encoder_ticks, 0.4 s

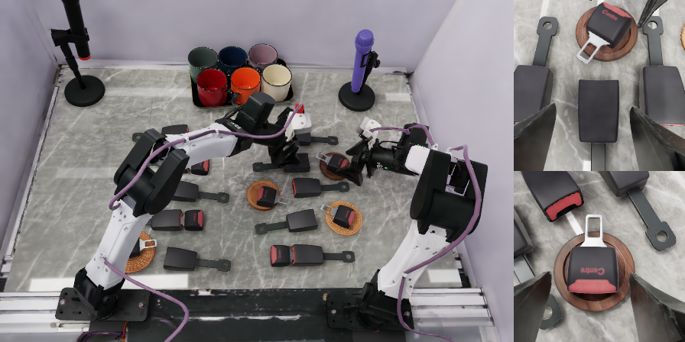R joints -16 111 61 -18 -62 -64, 396 -278 54, 40 80 -44, 89 -45 -1, 75. L joints -40 133 97 0 38 25, 406 -135 86, 12 -89 -45, -99 -12 -3, 69. Camera -165 12 963, 49 -4 -87, 2 -100 6
1871,3314,2740,1841,1339,1322,75,1595,3558,3154,2044,2478,2333,69

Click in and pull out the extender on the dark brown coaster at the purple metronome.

1870,3338,2720,1892,1340,1319,74,1595,3602,3125,2088,2475,2336,68
